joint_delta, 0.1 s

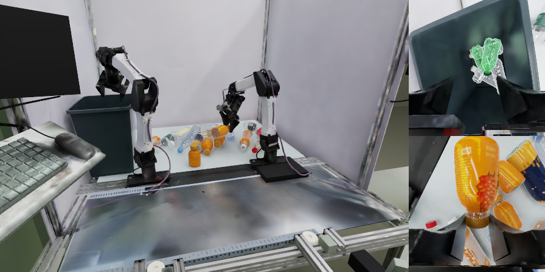R joints 17 98 76 -80 -39 -109, 232 -151 137, -34 54 -77, 85 53 1, 39. L joints 35 78 108 -80 18 46, 249 451 364, 69 10 -72, -18 -94 -30, 86. Camera -994 251 608, 91 -19 -37, -22 -98 -2

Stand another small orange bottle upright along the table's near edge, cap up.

R582428462538579503461 L500500500500500500501
